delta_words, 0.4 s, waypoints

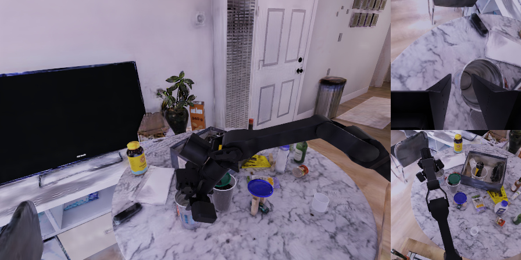R -45 437 417, -52 85 11, -14 -21 97, 31. Camera 582, -2 43 90, 100 5 0

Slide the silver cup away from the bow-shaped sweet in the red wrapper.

R left 1 down 6 away 2 tipaway 0 open 1
